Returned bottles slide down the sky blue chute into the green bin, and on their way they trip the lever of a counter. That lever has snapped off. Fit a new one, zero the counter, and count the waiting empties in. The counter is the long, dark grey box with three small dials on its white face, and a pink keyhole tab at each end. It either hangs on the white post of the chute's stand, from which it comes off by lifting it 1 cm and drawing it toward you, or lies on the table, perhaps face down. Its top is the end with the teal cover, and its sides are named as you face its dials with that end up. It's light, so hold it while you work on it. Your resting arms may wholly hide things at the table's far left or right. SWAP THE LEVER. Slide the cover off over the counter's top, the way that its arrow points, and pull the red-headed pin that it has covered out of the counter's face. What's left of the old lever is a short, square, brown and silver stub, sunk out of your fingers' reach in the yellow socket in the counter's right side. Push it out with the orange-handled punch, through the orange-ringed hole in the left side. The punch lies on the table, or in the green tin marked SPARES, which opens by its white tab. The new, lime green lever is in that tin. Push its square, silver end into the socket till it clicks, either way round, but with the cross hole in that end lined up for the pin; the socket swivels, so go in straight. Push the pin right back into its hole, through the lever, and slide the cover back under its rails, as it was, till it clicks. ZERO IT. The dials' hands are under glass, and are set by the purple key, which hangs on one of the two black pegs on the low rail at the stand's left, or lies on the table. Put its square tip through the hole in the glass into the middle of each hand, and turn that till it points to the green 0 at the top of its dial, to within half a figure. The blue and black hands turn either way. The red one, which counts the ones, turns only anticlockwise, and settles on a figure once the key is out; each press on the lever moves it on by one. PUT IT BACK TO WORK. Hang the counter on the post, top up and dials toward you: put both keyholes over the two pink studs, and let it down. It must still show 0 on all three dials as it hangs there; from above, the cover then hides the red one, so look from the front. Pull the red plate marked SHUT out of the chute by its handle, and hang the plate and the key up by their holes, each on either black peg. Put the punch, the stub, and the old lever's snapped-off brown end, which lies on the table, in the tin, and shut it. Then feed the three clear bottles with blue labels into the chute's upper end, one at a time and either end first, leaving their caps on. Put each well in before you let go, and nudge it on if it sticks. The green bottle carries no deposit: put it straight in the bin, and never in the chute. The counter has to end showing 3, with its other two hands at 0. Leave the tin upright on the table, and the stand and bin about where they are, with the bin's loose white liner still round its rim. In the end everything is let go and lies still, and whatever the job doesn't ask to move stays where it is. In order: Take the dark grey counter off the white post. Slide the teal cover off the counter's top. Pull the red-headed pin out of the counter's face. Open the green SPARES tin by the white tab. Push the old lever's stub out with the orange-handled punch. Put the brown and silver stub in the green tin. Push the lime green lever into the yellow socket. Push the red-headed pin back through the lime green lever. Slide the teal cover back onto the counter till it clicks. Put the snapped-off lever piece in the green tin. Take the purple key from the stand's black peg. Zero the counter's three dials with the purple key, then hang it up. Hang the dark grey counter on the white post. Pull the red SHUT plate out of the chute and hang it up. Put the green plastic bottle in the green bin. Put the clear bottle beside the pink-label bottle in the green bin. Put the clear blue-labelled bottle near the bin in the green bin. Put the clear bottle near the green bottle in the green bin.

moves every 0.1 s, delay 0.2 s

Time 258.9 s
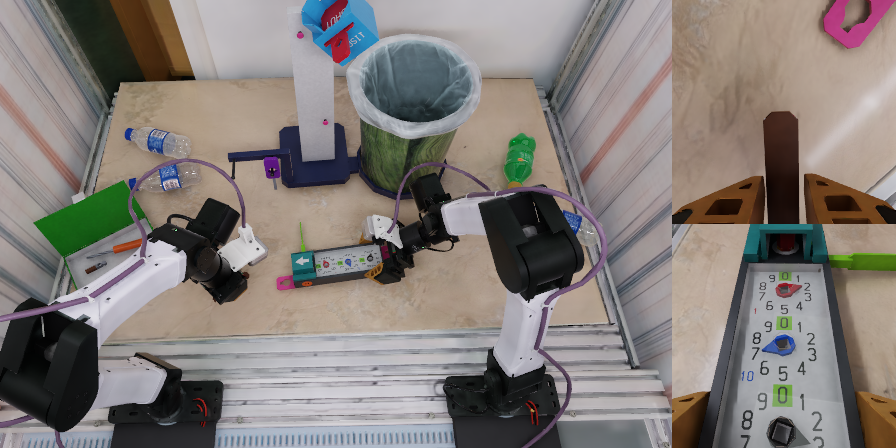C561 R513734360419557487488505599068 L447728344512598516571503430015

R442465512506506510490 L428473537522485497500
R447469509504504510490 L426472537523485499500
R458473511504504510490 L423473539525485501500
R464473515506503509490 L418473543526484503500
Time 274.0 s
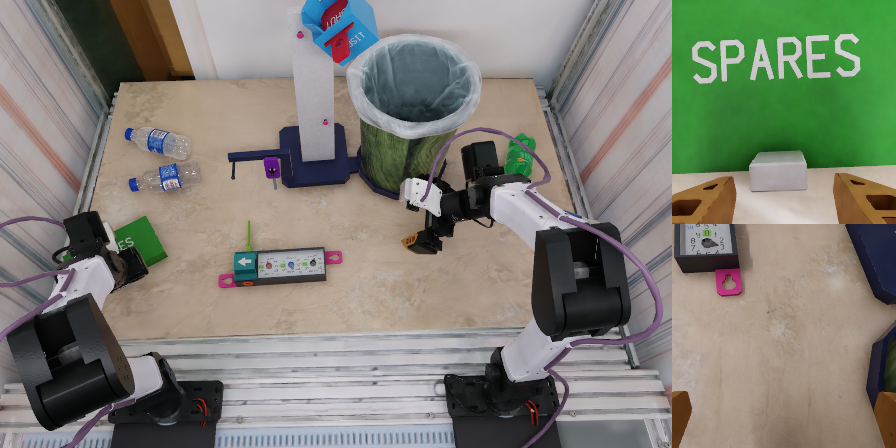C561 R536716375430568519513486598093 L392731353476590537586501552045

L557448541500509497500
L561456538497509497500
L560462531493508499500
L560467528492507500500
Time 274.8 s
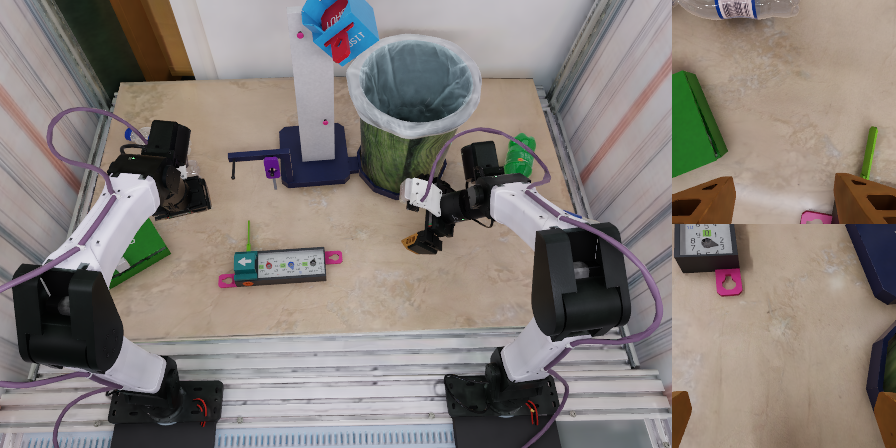C561 R536716375430568519513486598093 L430706378490593536597501525046

L562480538501505501500
L555484535502504500500
L548487532503503500500
L536490525503501501500
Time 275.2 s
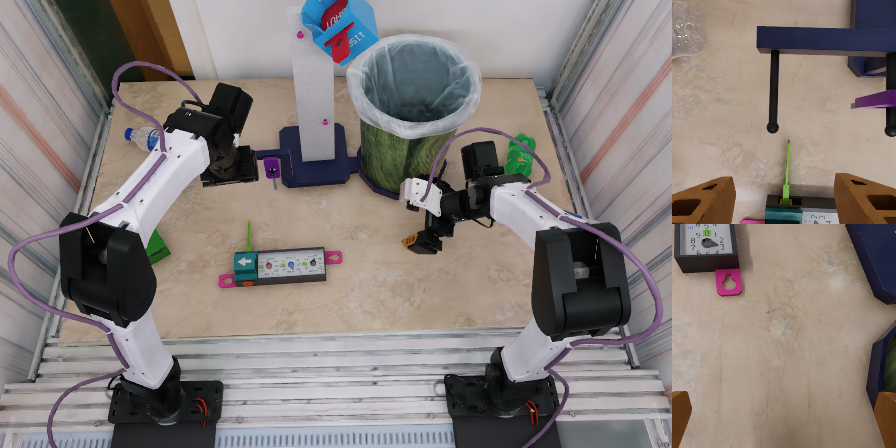C561 R536716375430568519513486598093 L453701391495594535599500514046

L528493520503500501500
L515498514
L507503512
L501501509502498502500
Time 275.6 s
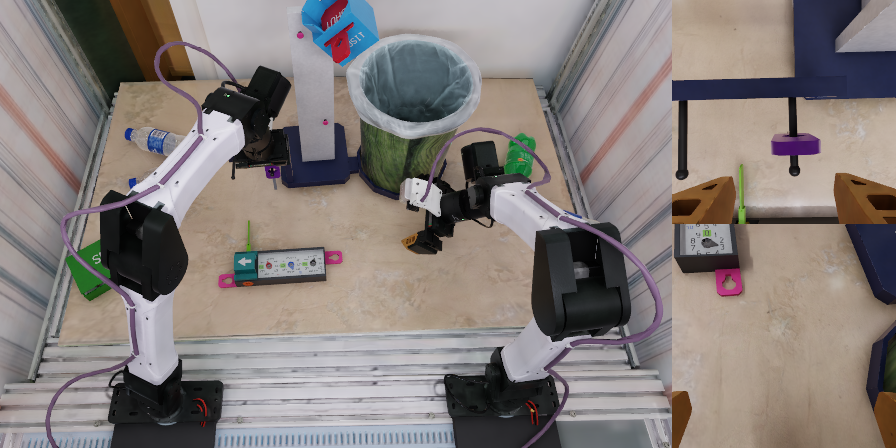C561 R536716375430568519513486598093 L466700399498593536600499509046

L500497508503498501500
L500494508503498501500
L500492508504498501500
L500492508504498501500
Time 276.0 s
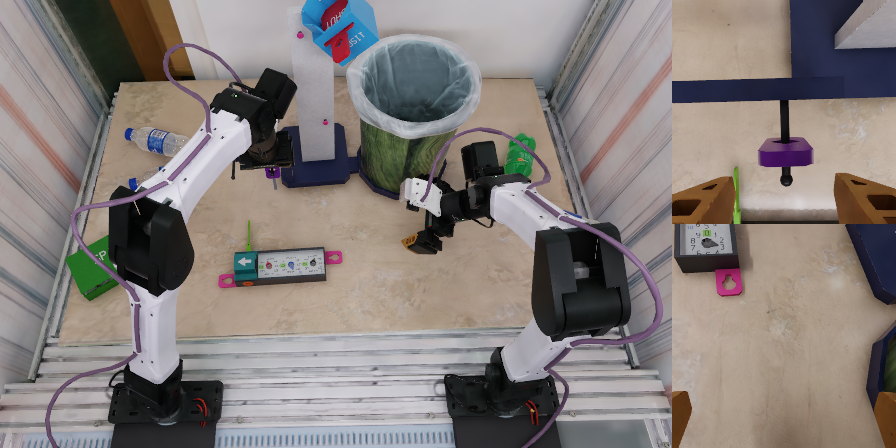C561 R536716375430568519513486598093 L467703399497594534600500509046

L500492508504498501500
L500493506503499501500
L500496504
hold
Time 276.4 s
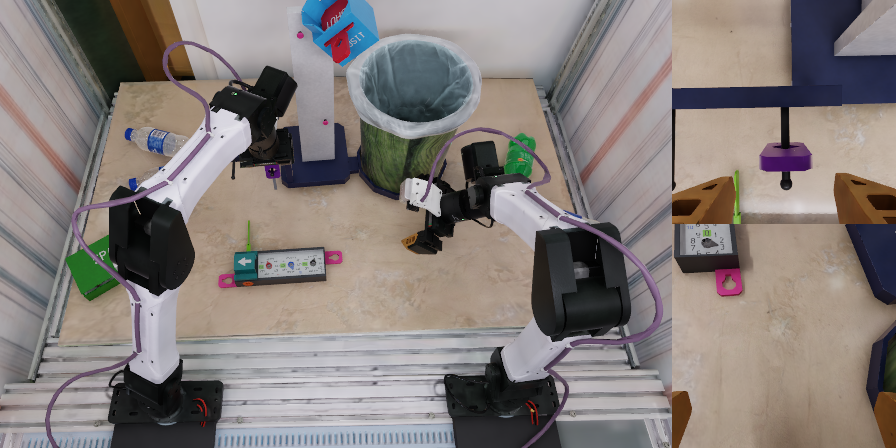C561 R536716375430568519513486598093 L467701401496593536599500510046

hold
hold
hold
hold
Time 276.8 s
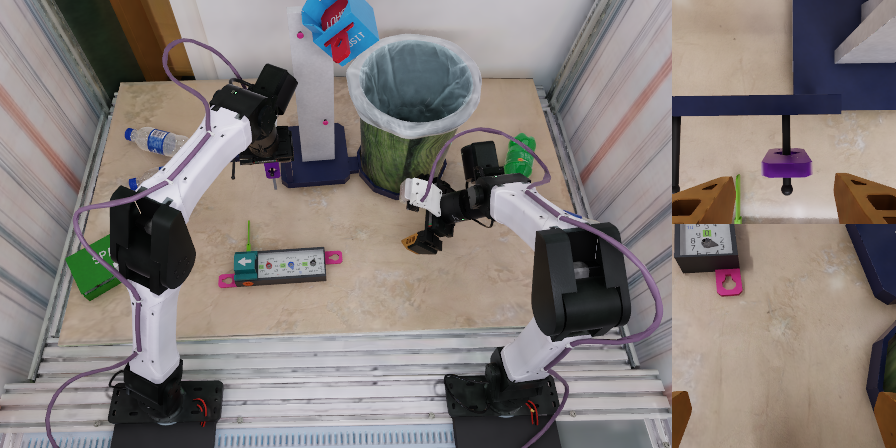C561 R536716375430568519513486598093 L467701401495593537599501511046

hold
L501504501501500499500
L501509503502501498500
L501514503
L500517503501502498500
L501510504502502498500
L501506506504502497500
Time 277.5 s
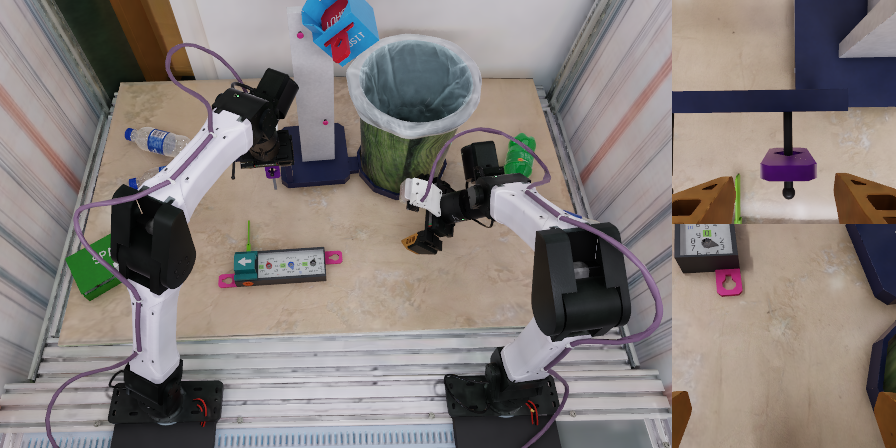C561 R536716375429568519512486598093 L467704401494593536599502511046

L501507506503502497500
L500508505503502498500
L501506507503502497500
L502507507503502498500
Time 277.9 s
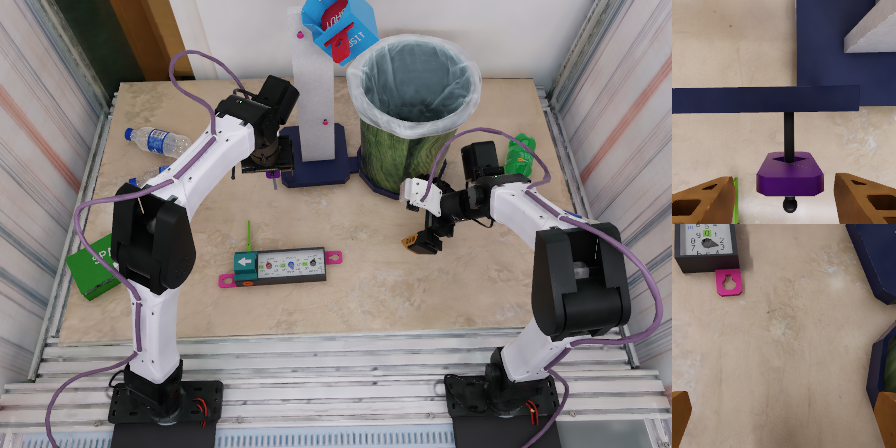C561 R536716375429568519512486598093 L467707401494593535599502511046

L501507506503502498500
L501507505502502498500
L500506504502502498500
L500504504502502498500
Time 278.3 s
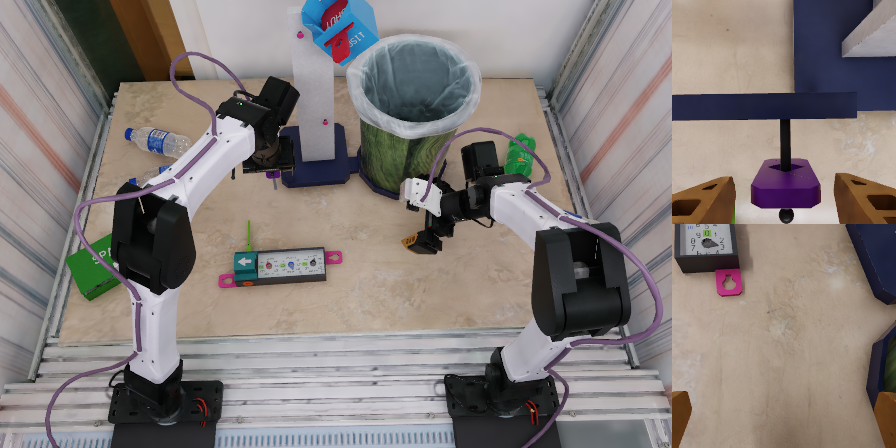C561 R536716375429568519512486598093 L467708401495593537599501511046

L500504504502502498500
L500504503501502498500
L501501503501502498500
L501498503502502498500
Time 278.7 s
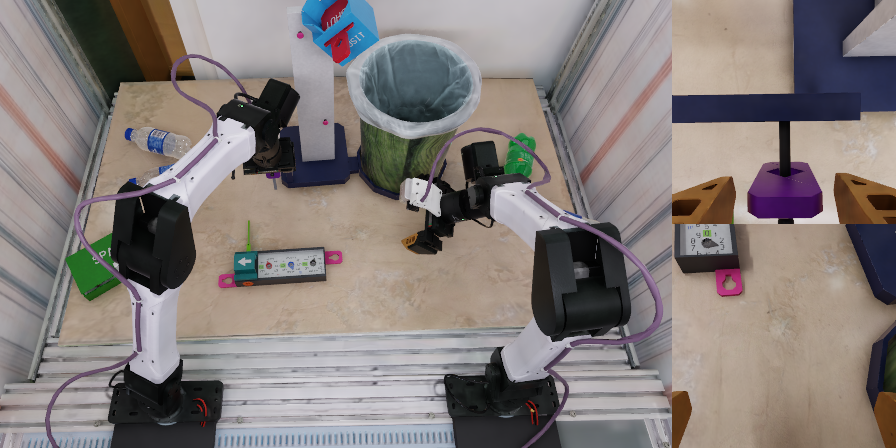C561 R536716375429568519512486598093 L467710402495593537599501510046

L501498502
L500498501
L500495501
L500494500
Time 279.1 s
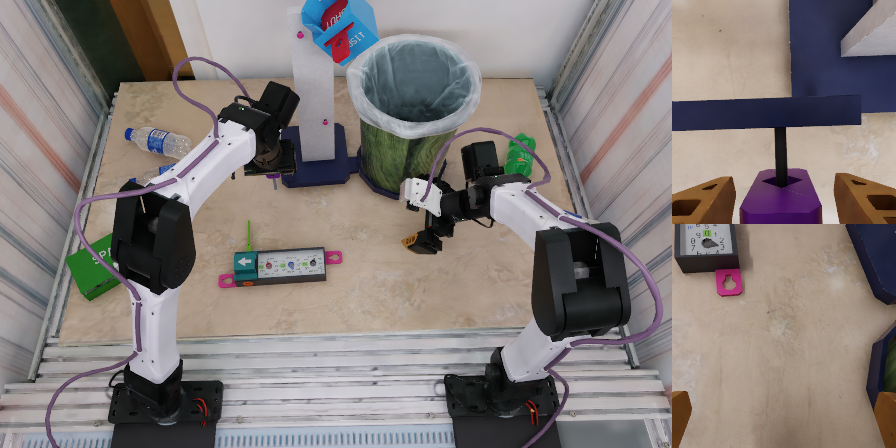C561 R536716375429568519512486598093 L467711402496593538600501509046

L500495500
L500495499
L500495500
L500495500501499500493
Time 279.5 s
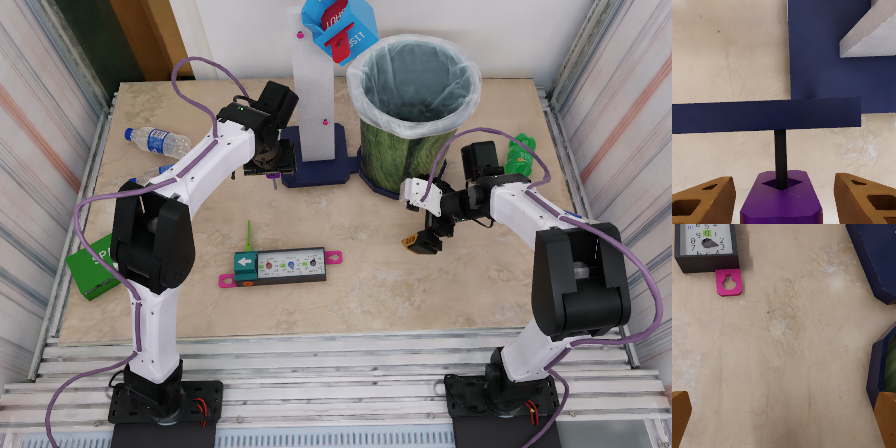C561 R536716375429568519512486598093 L467711403497593537600500508046

L500495500501499500493
L500495500501499500486
L500495500500499500486
L500496500500500500486
L500497500500500500486
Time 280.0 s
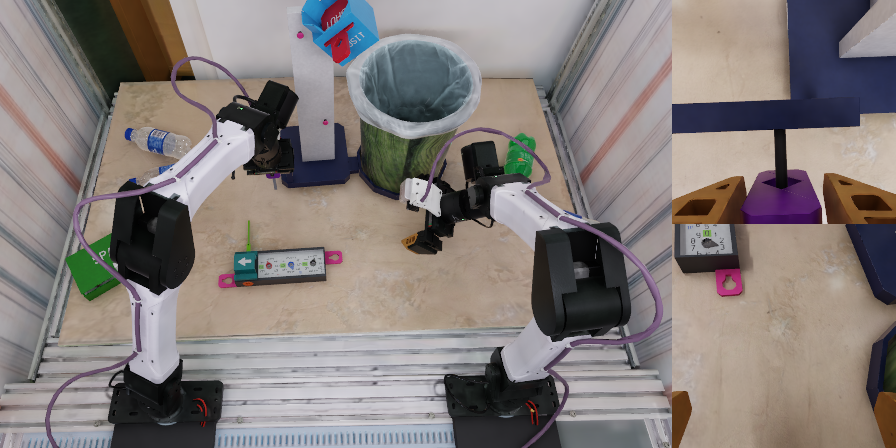C561 R536716375429568519512486598093 L467711403497593538600500508032

L500497500500500500493
L500497500500500500493
L500497500500500500493
hold
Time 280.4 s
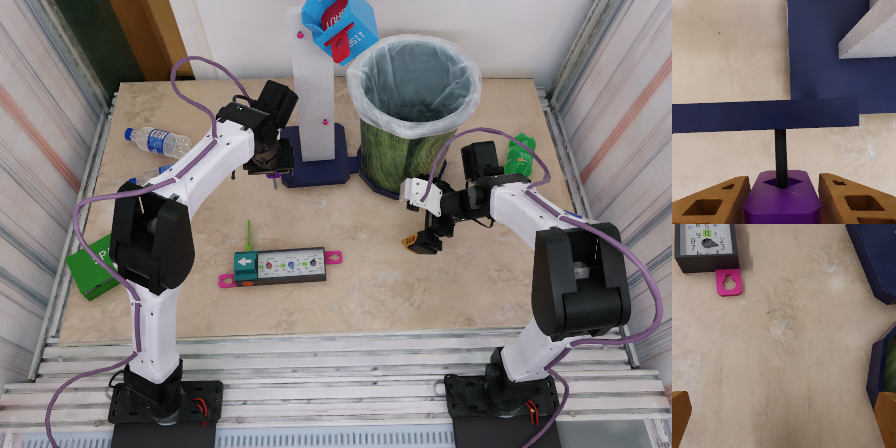C561 R536716375429568519512486598093 L467711403497592538600500508030

L499500498
L499501498
L499501498
hold
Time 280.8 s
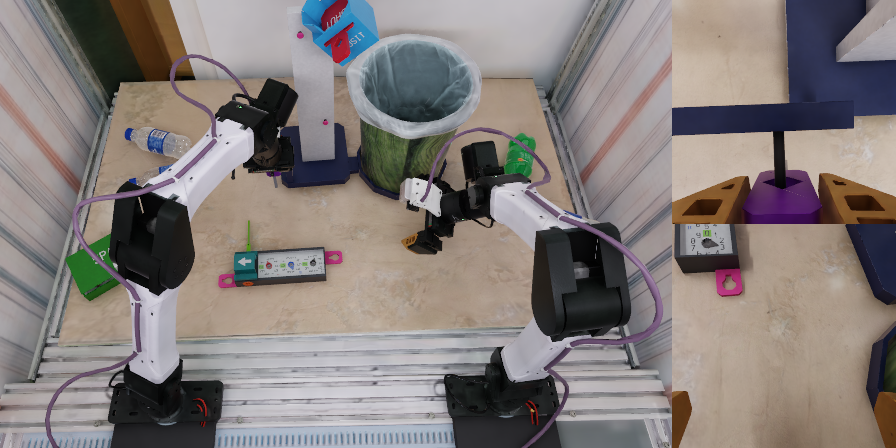C561 R536716375429568519512486598093 L468710403497592538600499508030

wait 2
L500499495
L500497491
L500497486
L500501481
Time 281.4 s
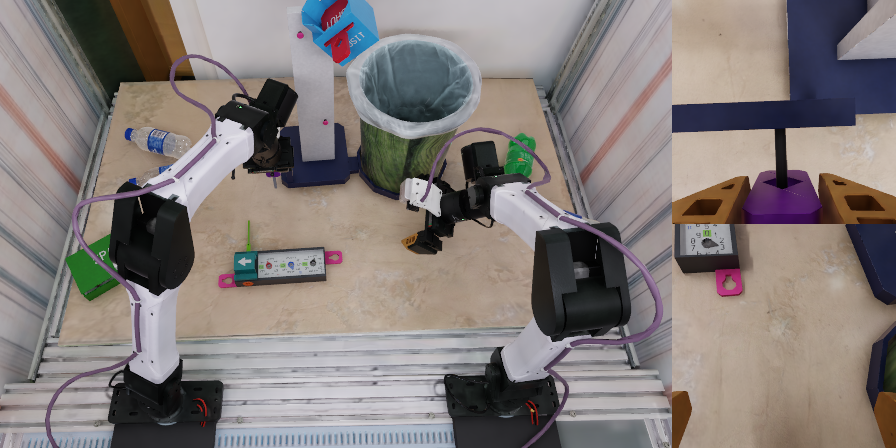C561 R536716375429568519512486598093 L467709403497592539600499508030

L500501479
L501500479
L501501475499504502490
L502501470499508503490
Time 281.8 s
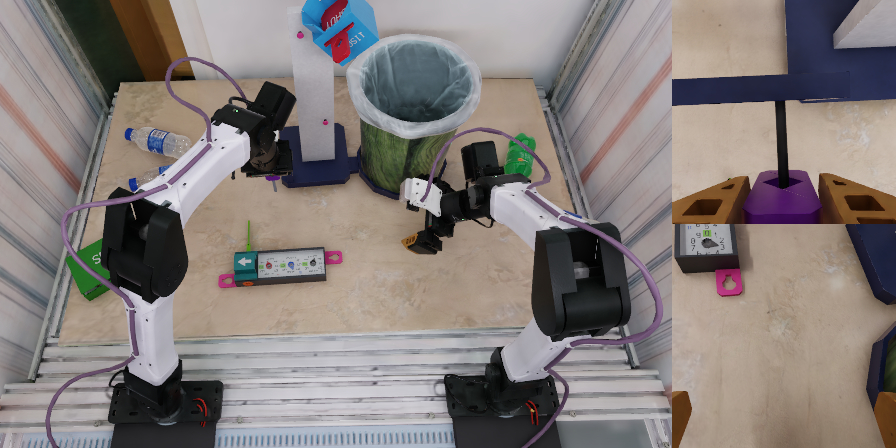C561 R536716375429568519512486598093 L468708398499592538600498508030

L506503460497519503490
L512508452495530502490
L514512451495537501490
L515511454496541499490
